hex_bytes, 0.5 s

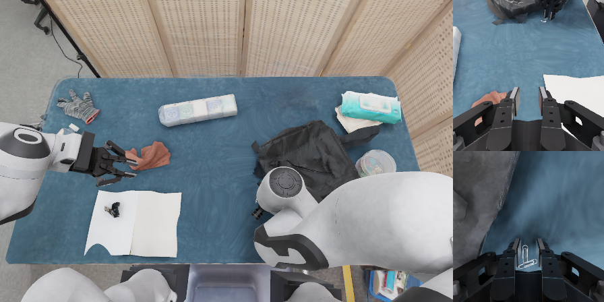R 119 834 129, 0 100 1, -68 1 -74, 22. L -294 691 214, 71 71 0, 0 0 -100, 26. Camera 853, -1 93 36, 100 1 0

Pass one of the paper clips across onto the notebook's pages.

80A7E17DC800800800FFF800800800800800800B1D
